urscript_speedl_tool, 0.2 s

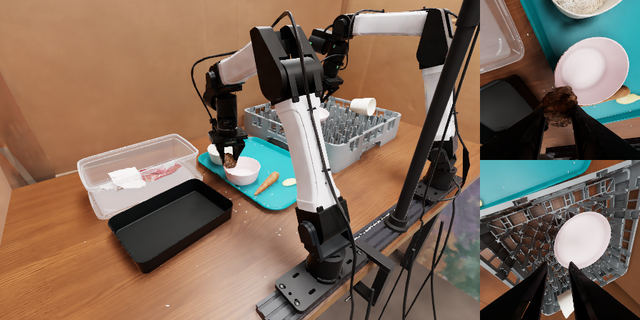R 292 266 917, -11 96 24, -32 -27 91, 28. L -36 378 653, 1 100 -2, 94 0 33, 34. Camera 475, 0 50 87, 100 1 0

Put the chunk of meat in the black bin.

speedl(in_tool([0.063, -0.034, 0.013, 0.02, 0.04, 0.30]), a=5) # right
rq_move(177) # right
speedl(in_tool([-0.055, -0.093, -0.006, -0.01, -0.01, 0.02]), a=5) # left
rq_move(255) # left
